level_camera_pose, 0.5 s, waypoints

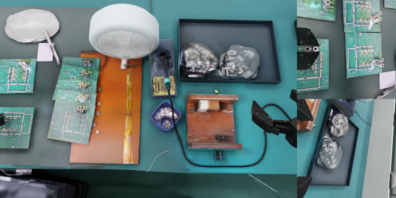R 333 633 199, -23 60 77, 96 1 27, 108. L -450 723 153, 1 91 42, 100 -1 -1, 11. Camera 753, 1 96 28, 100 -1 0
R583658300477560577596501527108 L388681288501591542600499499011

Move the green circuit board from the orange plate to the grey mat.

L388682288501591542600500499000
